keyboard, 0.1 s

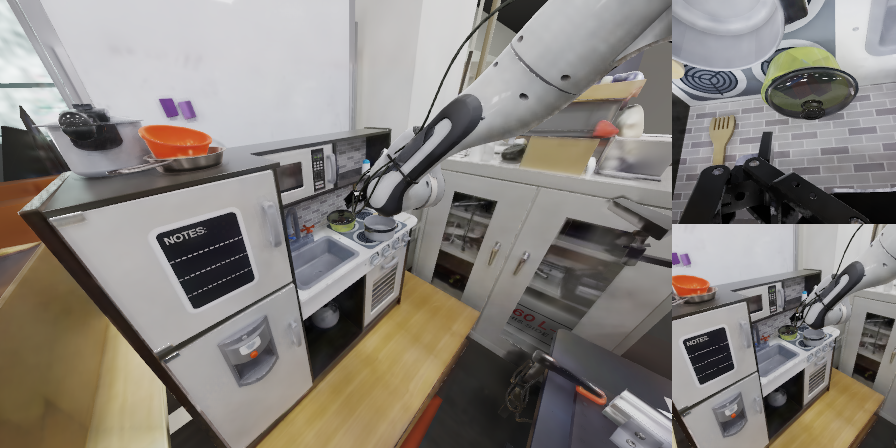R 64 304 692, -37 71 60, -85 0 -53, 89. Camera 459, -2 48 87, 100 4 0

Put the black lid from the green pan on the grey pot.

> a2 f3 w4
